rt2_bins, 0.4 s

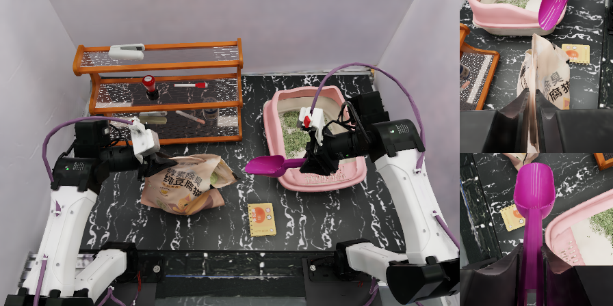R 200 -167 264, 18 74 -65, 95 -30 -8, 20. L 205 156 275, 28 -91 -30, -96 -25 -13, 7. Camera -166 10 934, 51 1 -86, 0 -100 -1

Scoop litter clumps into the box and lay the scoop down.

0 123 128 124 129 135 140 255 128 127 120 129 132 129 255
